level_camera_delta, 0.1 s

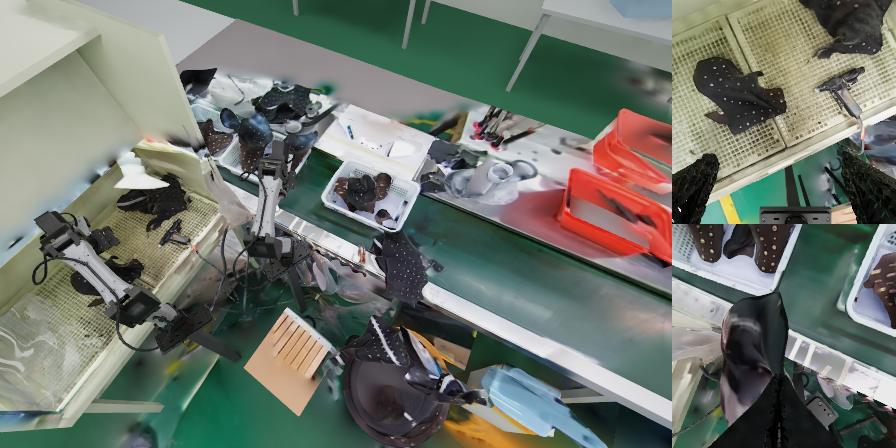R -199 977 754, -5 89 45, 99 11 -9, 3. L -771 945 462, -29 89 37, 79 0 61, 94. Camera 1315, 0 86 51, 100 0 0

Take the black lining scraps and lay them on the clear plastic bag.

R461522465490484511497 L502501501501500499496
